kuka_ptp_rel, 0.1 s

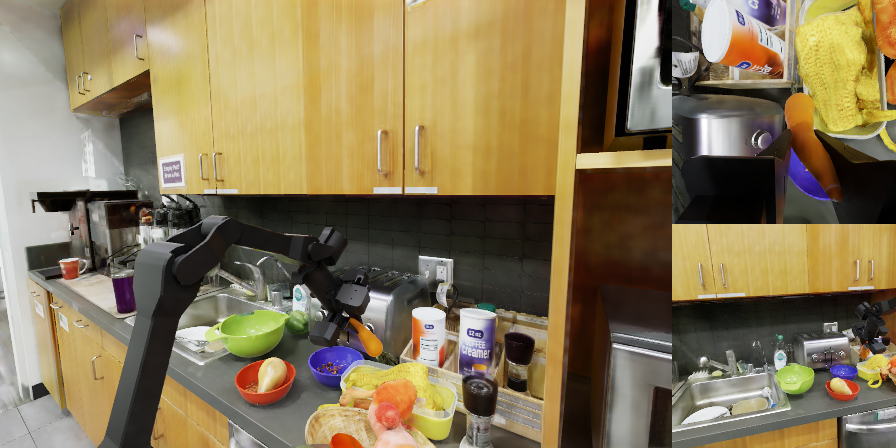R joints 4 110 90 -36 14 90, 496 -9 179, 57 -21 -79, -82 -5 -58, 16. Camera -81 -402 491, 79 61 -12, 61 -79 -2

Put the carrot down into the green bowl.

PTP_REL {A1 2.13, A2 -2.50, A3 -1.67, A4 1.24, A5 2.15, A6 -3.08}
GRIP(9.2)
